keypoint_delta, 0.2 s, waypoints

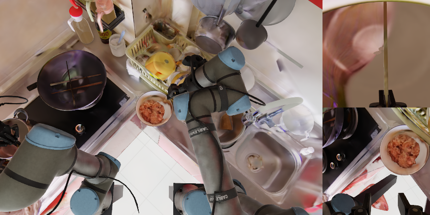R 86 851 308, -49 87 -8, 86 50 13, 40. L -612 1067 148, 31 88 -37, 75 1 66, 6. Camera 1216, 4 95 30, 100 -4 0

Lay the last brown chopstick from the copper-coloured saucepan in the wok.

R500500500496498499504502501 L501479496496501496505501504
